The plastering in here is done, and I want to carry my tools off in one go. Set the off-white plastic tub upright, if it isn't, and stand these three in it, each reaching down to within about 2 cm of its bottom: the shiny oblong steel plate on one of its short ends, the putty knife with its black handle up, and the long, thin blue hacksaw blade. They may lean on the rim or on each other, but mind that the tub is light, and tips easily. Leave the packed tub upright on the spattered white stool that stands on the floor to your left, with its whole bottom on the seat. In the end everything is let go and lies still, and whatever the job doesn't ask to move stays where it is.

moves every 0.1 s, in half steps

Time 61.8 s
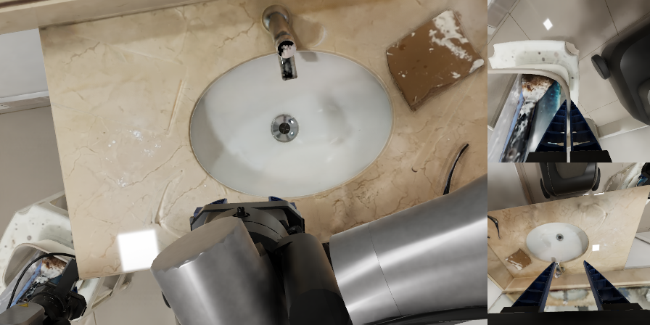C592 R498640234502599514400503494055e556552242 L384769161492600503591508459004e399633161

hold
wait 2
L500506500501500497497
L500510500
L500512500
L500508500
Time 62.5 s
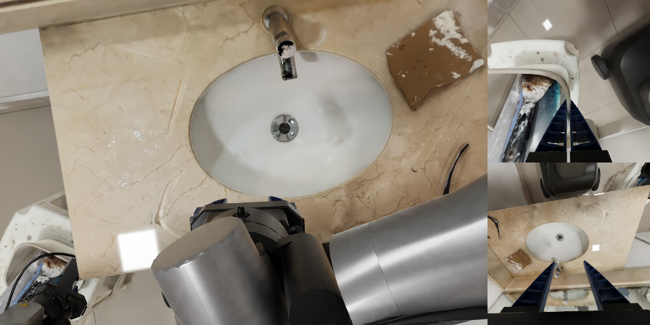C592 R498640234502599514400503494055e556552242 L384770161493600504591508459004e401635160

L500508500
L502510499
L503512501
L502508499
L499506498
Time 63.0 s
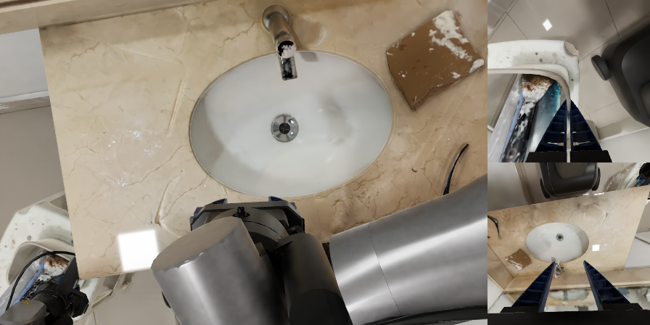C592 R498640234502599514400503494055e556552242 L384773161493600504591508459004e405638160

L499506498
L500508500
L503508501
L504508501
L500500500
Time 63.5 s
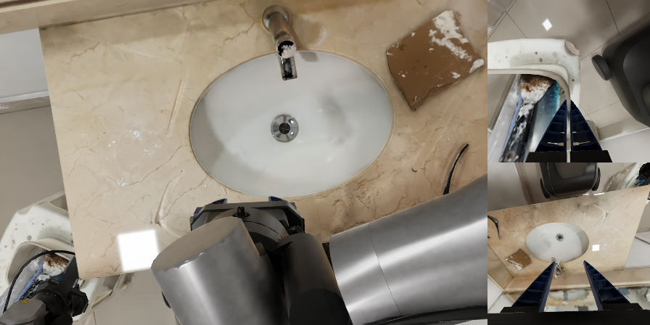C592 R498640234502599514400503494055e556552242 L383774161493600504591508459004e408641160

L500500500
hold
hold
hold
L504502499
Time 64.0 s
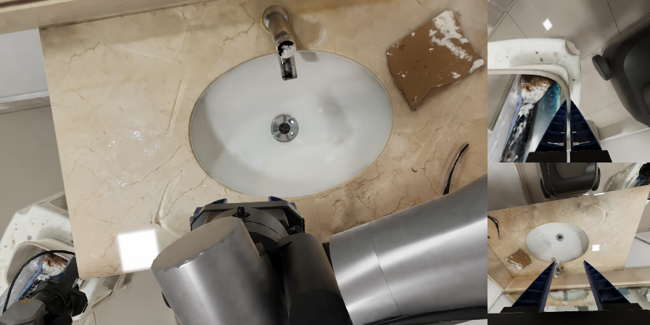C592 R498640234502599514400503494055e556552242 L383774161493600504591508459004e408641160

L504502499500500500527
L504502501500500500527
L503502501500500500519
L500500500
hold
